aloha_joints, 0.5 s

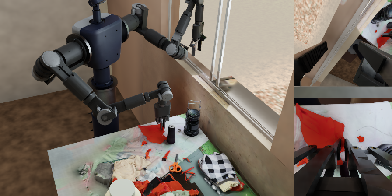R joints -43 100 47 -66 36 102 -93, 429 25 42, -8 17 -98, 62 78 9, 8. L joints 7 104 58 98 87 -146 -103, 420 418 361, 2 0 -100, 3 -100 0, 74. Camera 1221 -1292 1297, -47 68 -56, 82 57 0
[0.127, 1.816, 1.005, 1.707, 1.523, -2.545, -1.803, 0.99, -0.758, 1.743, 0.812, -1.151, 0.637, 1.780, -1.628, 0.11]

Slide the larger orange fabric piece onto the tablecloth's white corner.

[0.132, 1.818, 1.004, 1.710, 1.522, -2.545, -1.805, 0.99, -0.791, 1.774, 0.844, -1.162, 0.549, 1.754, -1.337, 0.00]
